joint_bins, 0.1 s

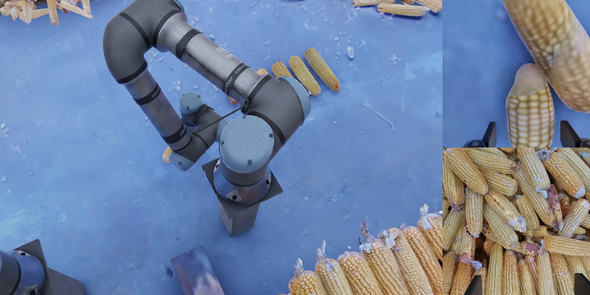R joints -73 -53 -112 -78 82 15, 368 -368 843, 46 -1 -89, 0 -100 1, 87. L joints 114 -175 -128 33 90 -63, -335 300 36, 0 1 -100, -100 5 0, 64. Camera 327 82 1410, -40 20 -90, 44 90 0

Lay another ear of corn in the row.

128 128 128 128 128 128 255 128 126 129 128 128 128 186
